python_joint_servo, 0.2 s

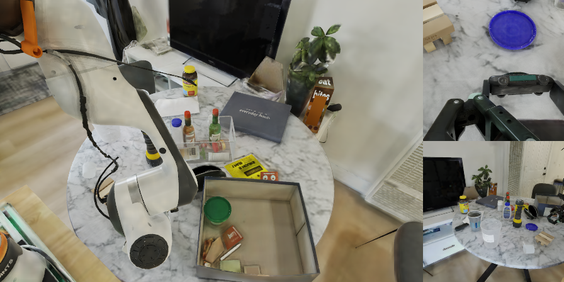R joints 12 34 -45 -150 97 111 5, 346 -103 57, 43 56 -71, 81 -59 3, 72. Camera 130 -470 743, 58 40 -71, 58 -81 2
arm.servo_j([0.211, 0.598, -0.794, -2.616, 1.685, 1.942, 0.089])
arm.gripper.move(0.072)

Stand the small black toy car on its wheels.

arm.servo_j([-0.011, 0.783, -0.690, -2.509, 1.720, 1.681, 0.025])
arm.gripper.move(0.031)
